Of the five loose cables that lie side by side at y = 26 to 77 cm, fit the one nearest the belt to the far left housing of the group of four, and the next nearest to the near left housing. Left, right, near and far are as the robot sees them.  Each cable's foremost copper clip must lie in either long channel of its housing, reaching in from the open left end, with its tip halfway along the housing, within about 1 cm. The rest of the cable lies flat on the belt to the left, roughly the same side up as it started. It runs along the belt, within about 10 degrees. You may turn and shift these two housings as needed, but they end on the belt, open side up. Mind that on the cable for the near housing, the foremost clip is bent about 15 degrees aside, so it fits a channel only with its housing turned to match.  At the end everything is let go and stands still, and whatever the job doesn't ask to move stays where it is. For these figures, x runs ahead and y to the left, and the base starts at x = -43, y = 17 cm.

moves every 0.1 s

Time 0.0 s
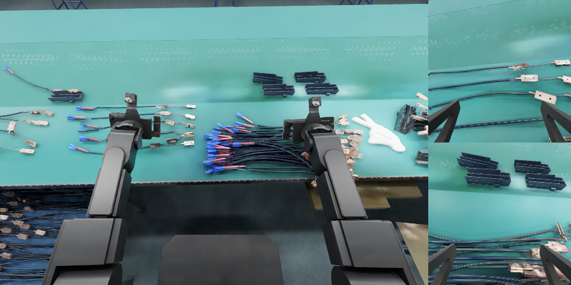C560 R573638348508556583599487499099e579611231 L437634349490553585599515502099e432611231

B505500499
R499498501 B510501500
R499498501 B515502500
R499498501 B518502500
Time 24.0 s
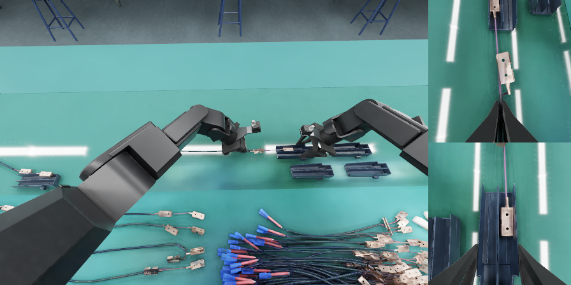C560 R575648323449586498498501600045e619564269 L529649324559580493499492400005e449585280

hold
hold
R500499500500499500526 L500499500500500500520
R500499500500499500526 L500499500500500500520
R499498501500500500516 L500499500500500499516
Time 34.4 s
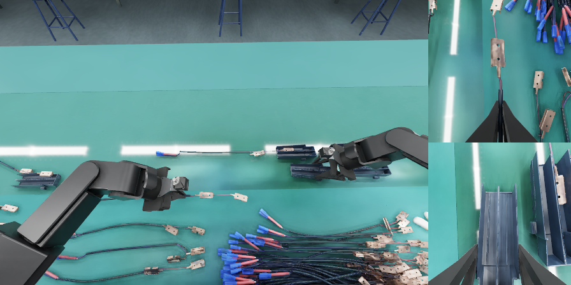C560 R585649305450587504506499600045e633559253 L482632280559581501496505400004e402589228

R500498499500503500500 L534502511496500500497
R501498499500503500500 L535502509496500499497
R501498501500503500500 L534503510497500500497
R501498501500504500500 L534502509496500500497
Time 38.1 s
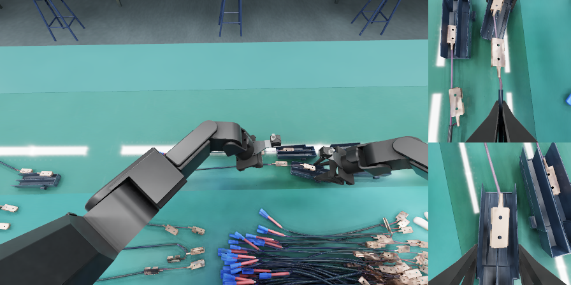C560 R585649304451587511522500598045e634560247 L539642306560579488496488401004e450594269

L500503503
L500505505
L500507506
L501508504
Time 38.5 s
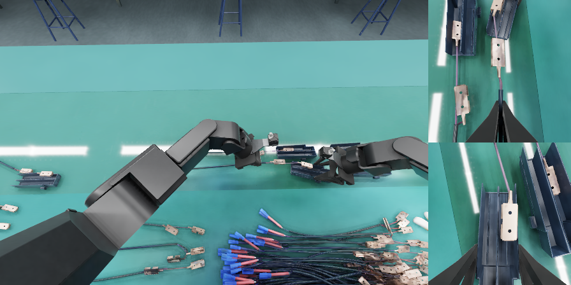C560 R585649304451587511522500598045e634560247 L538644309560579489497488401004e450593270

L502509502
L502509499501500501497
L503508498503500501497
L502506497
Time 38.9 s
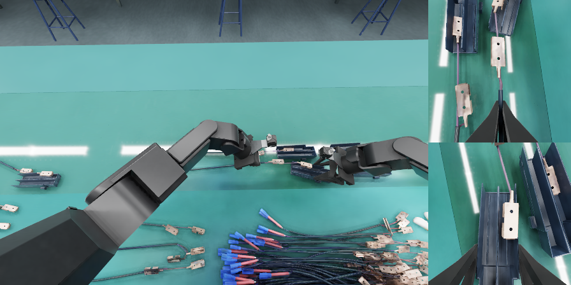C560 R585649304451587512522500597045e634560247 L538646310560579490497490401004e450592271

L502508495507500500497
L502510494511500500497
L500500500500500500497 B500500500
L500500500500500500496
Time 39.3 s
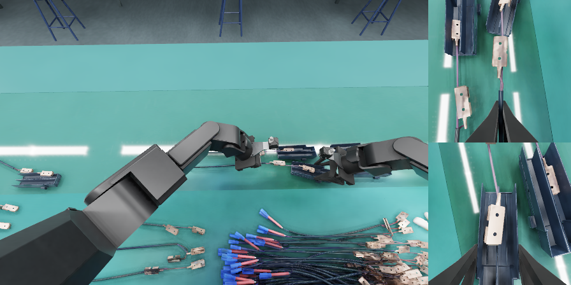C560 R585649304452587512523499597045e635560247 L539647310560580494495496400005e450593271

L499500511505498499496
L502493504
L502494502
L502494501
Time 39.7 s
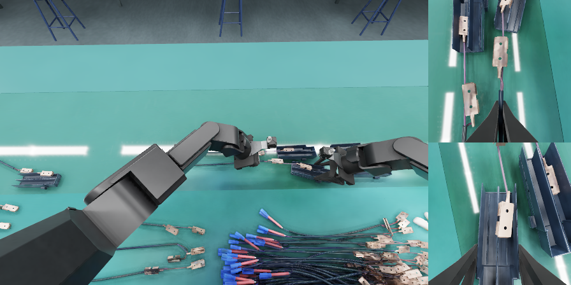C560 R585649304452587512523499597045e635560247 L538648312560580497497498400004e450593271

L502490499500498501497
L502485497500497502497
L507476492501495500497
L509473486501494501497
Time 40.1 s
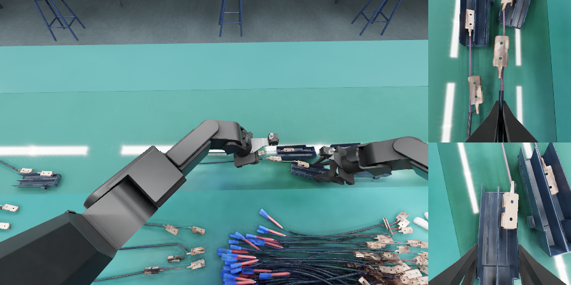C560 R585649305452587512523499597045e635560247 L536644312552585500503498400004e449594268

L511475480508497498497
L512477479516500495497
L508481475518502496497
L505486473516502497497
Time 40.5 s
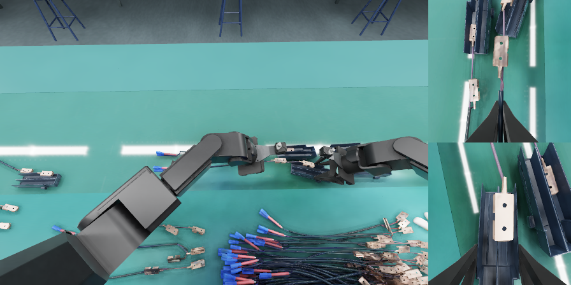C560 R585649305452587512523499597045e635560247 L537639307552583519506518402004e447599260

L507487478510502497497
L509493486507502496497
L509499496507501497497
L504502493503501499497
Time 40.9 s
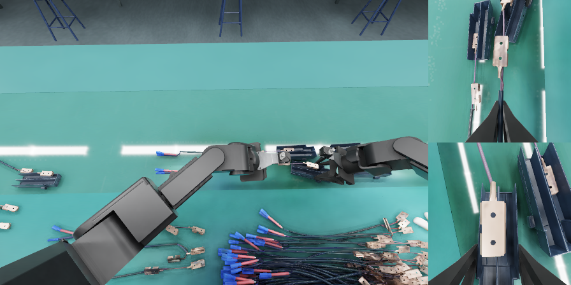C560 R585649305452587512523499597045e635560247 L539637306554580527505529404004e445600256

L504504492
L504505495
L503508497
L502510498
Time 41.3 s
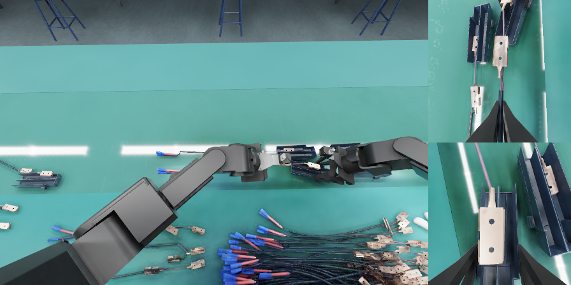C560 R585649305452587512523499597045e635560247 L540638306555579527505530405004e445600256

L502511499
L502508498
L502504498
L503501498
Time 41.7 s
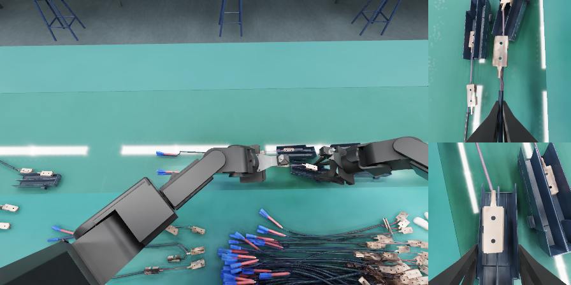C560 R585649305452587512523499597045e635560247 L539640306555579527505529404004e445600256

L503501498
L503501498
L503501498
L503501498
L503500498
L502500498
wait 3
L500503500
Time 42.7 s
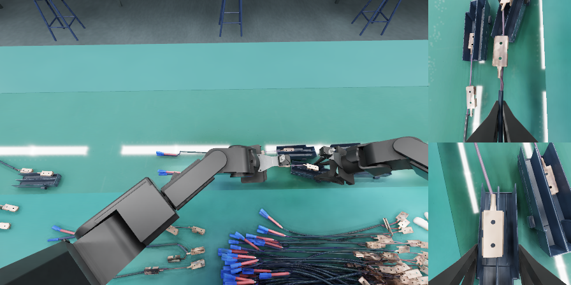C560 R585649305452587512523499597045e635560247 L540640306555579527505529404004e446600256

L500504502
L500507503
L500508505
L500508506
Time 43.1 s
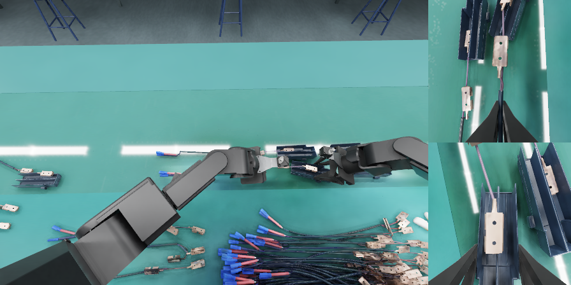C560 R585649305452587512523499597045e635560247 L540644306555579526505528404004e446600257

L499506509
L499505510
L499505510
L499506508
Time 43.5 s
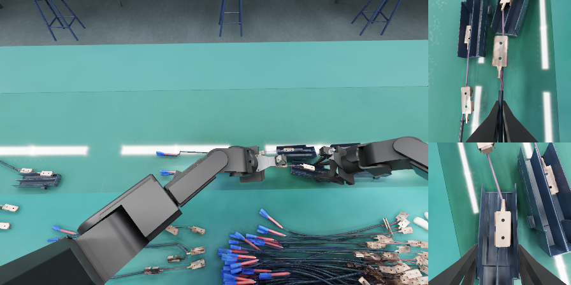C560 R585649305452587512523499597045e635560247 L540646308555579526505528404004e447599258

L498507507
L497507505502500501497
L496508503504500501497
L495508500503500501497
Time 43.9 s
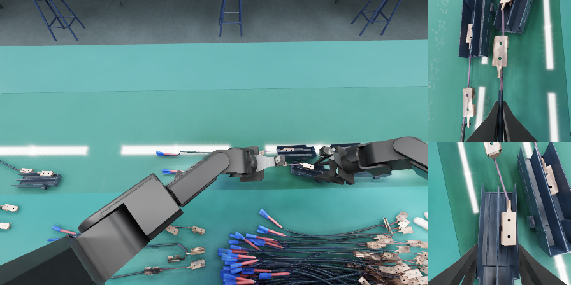C560 R585649305452587512523499597045e635560247 L541648310556578529505532405004e447599259

L496508497506500501497
L495508498510500502497
L494508494507499502497
L495505494
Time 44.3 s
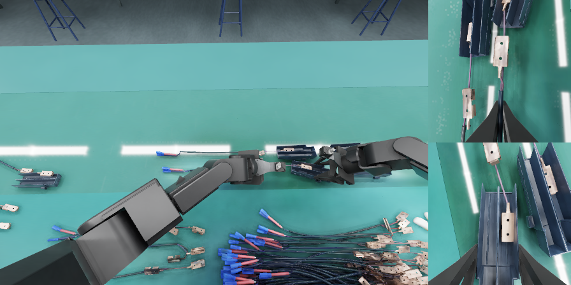C560 R585649305452587513523499597045e635560247 L541650310554575538504542410004e447600257

L496503494
L496502494
L496502494
L496503494
L496503494
L496503494
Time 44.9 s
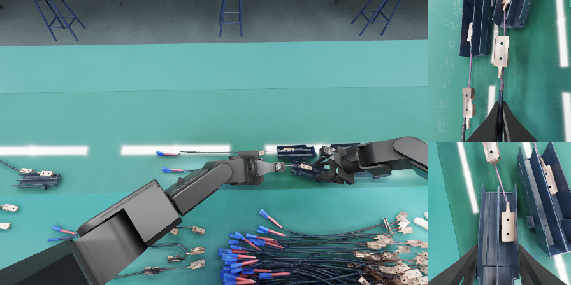C560 R585649305452587512523499597045e635560247 L540650310554575539505543410004e447600257

L496503495
L497502497
L498502498
L499502498
L499502499
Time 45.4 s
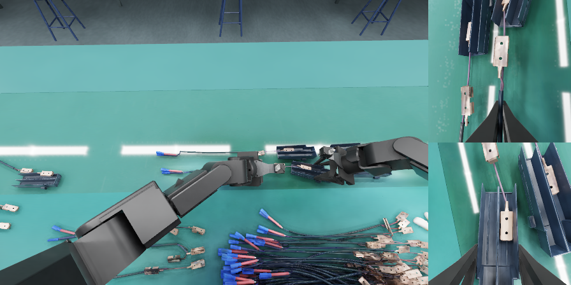C560 R585649304452587512523499597045e635560247 L540650310554575539505543410004e446600256

R500500500500500500517 L499502499500500500521
R500500500500500500517 L499502499500500500521
R500500500500500500511 L500501499500501500516
L503496503
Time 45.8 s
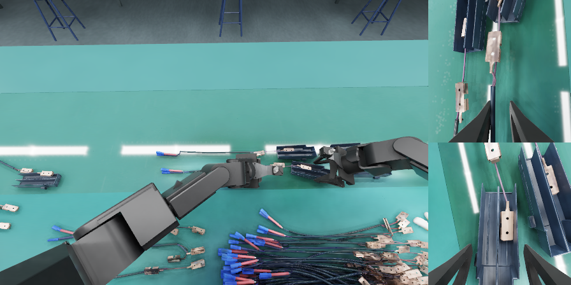C560 R585649304452587512523499597061e635559247 L539651308554575538505542410022e445600256

L503496503
L503496504
R500490500 L503486503
R501480500 L503476503
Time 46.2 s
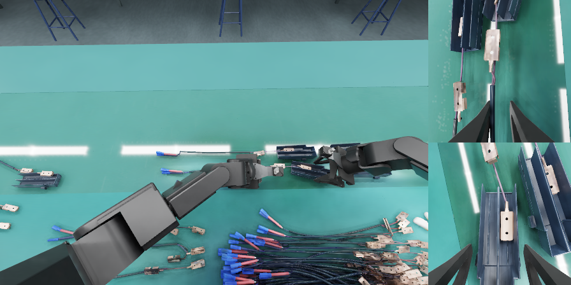C560 R584648304452587511524500597061e635558247 L538651307552577537502541409023e445600255

R504466498 L500462502
R510458495 L499448502503499496500
R514457490 L497442500504499494500
R514460485 L494444497504499494500
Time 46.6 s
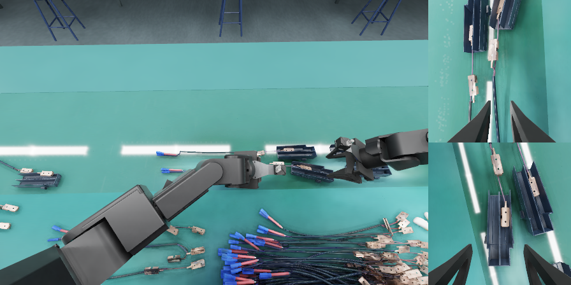C560 R589633302452587513525499597061e641550243 L535639303551579536501540409023e441600254

R507478487 L497461500503499495500
R502492494 L503476506503499495500
R496499498 L506484508502499496500
R495499498 L505486508502499496500
R495499498 L506485509502499496500
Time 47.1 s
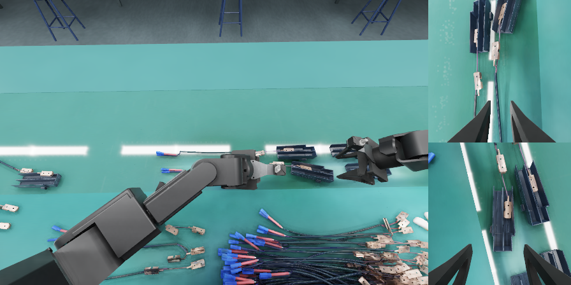C560 R591629300452587513524499597061e643545240 L533634302552578536502541409023e438600252

R496500498 L505486509502499496500
R497500499 L505488507502499497500
R498500500 L504491505
R497500500 L503493504
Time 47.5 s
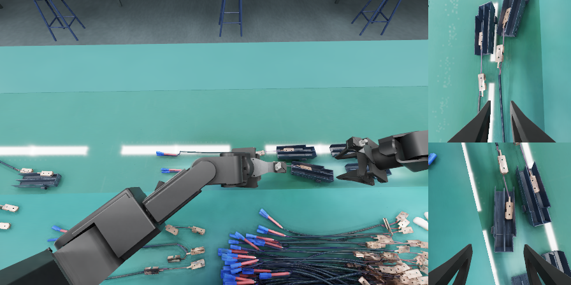C560 R591629300452587512524499597061e643545240 L534632303553576537503542409023e438600252

R498500500 L503495503
L501497503
L501498503
L500498503
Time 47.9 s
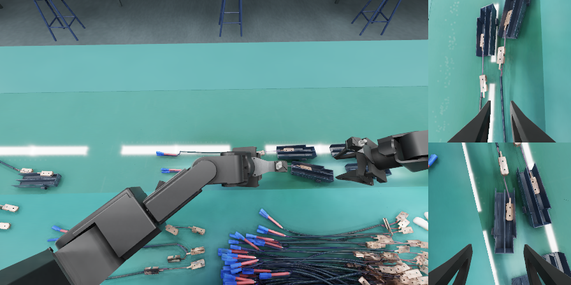C560 R590629300452587512523499597061e643545240 L534632303553576538504542409023e439600252

L500499502
hold
hold
hold
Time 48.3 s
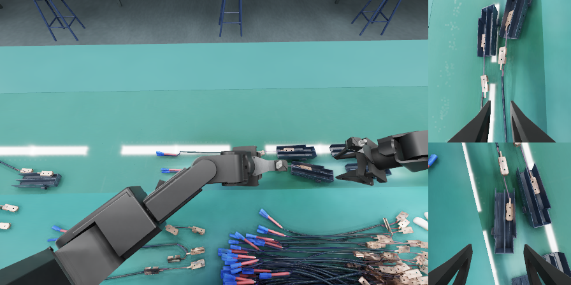C560 R590629300452587512523499597061e643545240 L534631304553576538504542410023e439600253

hold
hold
hold
hold
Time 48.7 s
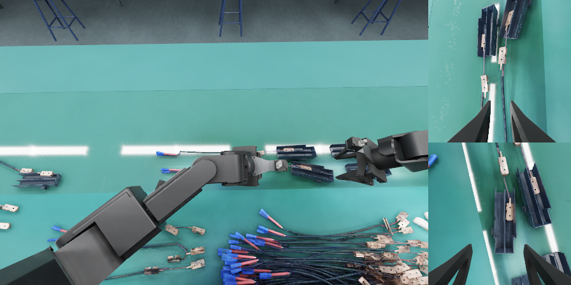C560 R590629300452587512523499597061e643545240 L534631304553576538504542410023e439600253

hold
hold
hold
hold
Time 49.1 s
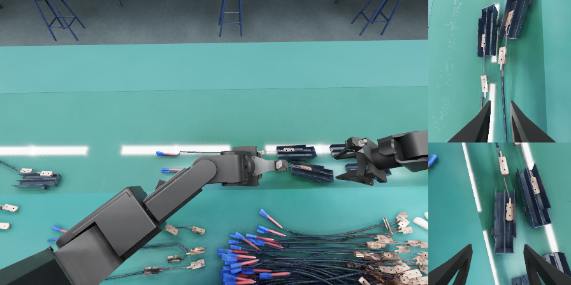C560 R590629300452587512523499597061e643545240 L534631304553576538504542410023e439600253

done
